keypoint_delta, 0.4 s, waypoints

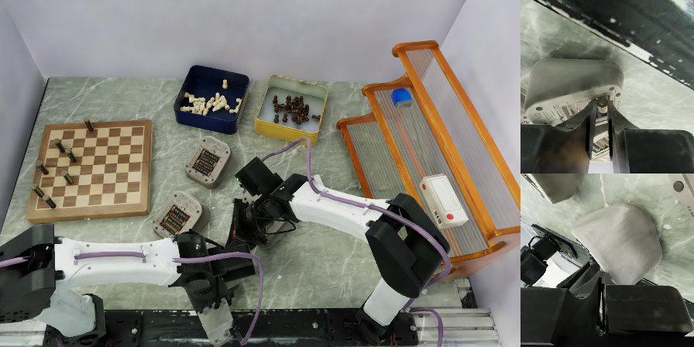R -30 886 328, -57 81 -12, 82 57 -10, 0. L -80 910 262, 7 100 1, -87 7 -49, 13. Camera 968, 4 86 51, 100 -5 0

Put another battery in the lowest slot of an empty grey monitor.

R517517498509507499510506499 L481506503523498521500497508
